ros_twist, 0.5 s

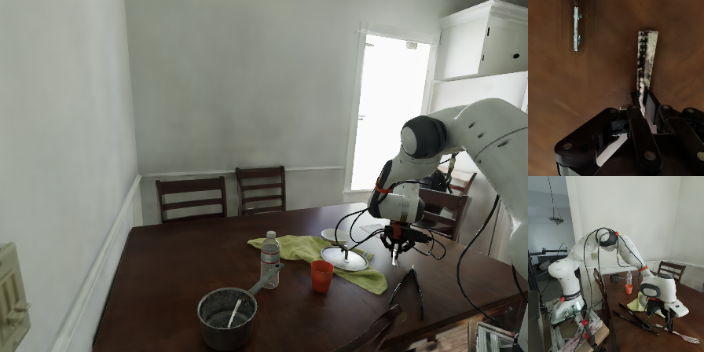R 353 -574 14, 5 -17 -98, 97 26 0, 12. Camera 167 573 556, 61 -77 -21, -78 -63 3

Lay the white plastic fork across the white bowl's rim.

twist: {linear: {x: 0.008, y: 0.002, z: 0.047}, angular: {x: 0.00, y: 0.01, z: -0.02}}
gripper: {position: 0.000}
